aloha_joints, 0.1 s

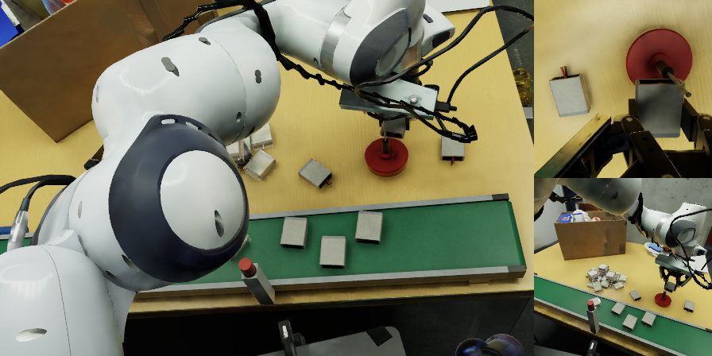R joints 1 67 -40 -70 44 122 -23, 679 -312 84, 0 0 -100, 36 93 0, 41. Camera 109 -225 871, 53 16 -84, -6 -97 -22
[0.021, 1.170, -0.694, -1.219, 0.772, 2.136, -0.401, 0.46]

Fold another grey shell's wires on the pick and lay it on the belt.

[-0.001, 1.177, -0.701, -1.213, 0.775, 2.134, -0.423, 0.01]
